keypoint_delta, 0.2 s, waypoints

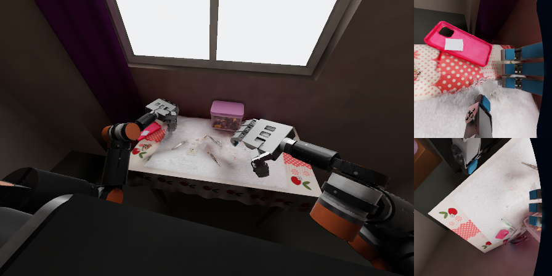R 193 443 311, 46 89 0, 6 -4 -100, 141, tips -102 -34 149, -164 -200 127, -134 -218 126, -105 -236 124. L -210 529 606, -27 96 0, -19 -6 98, 42, tips -100 63 137, -102 120 137, -75 134 135, -45 144 128. Base. Head 12 46. Camera 553, 0 72 69, 100 0 0

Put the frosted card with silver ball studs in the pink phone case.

R500500500500501504500500495t501500500m500500500r500500500 L500502500499501504501501496t500500500i500500500m500500500r500500500 E499500
